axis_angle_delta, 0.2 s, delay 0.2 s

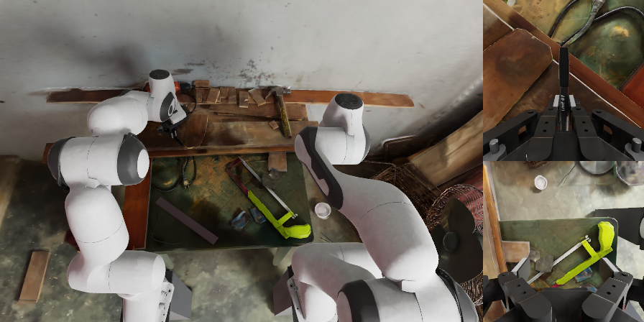R 338 -309 311, 2 1 -100, -100 4 -2, 85. L 607 239 142, -4 4 -100, -65 76 6, 10. Camera -168 -15 1196, 51 -3 -86, -4 -100 2

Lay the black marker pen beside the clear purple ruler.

left position: -3.0 -1.0 -0.6; rotation: -0.28 -0.46 0.85 1.7; gripper: 0.0
